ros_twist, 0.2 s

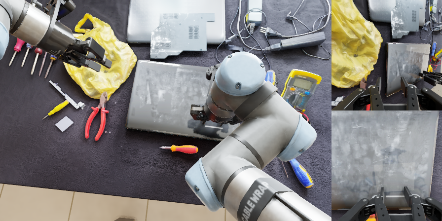R 443 -51 37, -1 1 -100, -5 -100 -1, 46. L 548 268 136, -3 -58 -82, -3 -82 58, 46. Camera 257 38 702, 30 7 -95, 10 -99 -4

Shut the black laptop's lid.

right_twist: {linear: {x: 0.003, y: -0.003, z: 0.014}, angular: {x: 0.00, y: 0.00, z: 0.00}}
right_gripper: {position: 0.046}
left_twist: {linear: {x: 0.000, y: 0.000, z: 0.000}, angular: {x: 0.00, y: 0.00, z: 0.00}}
left_gripper: {position: 0.046}
